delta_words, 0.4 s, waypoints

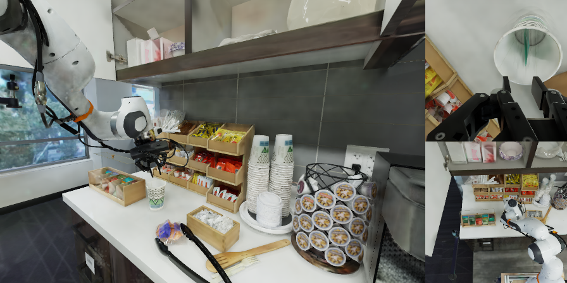R -250 275 746, 13 95 30, -91 23 -34, 31. Camera 435, 0 16 99, 100 -2 0

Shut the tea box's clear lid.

R left 70 up 32 near 35 tipaway 16 cw 23 tipright 2 open 7
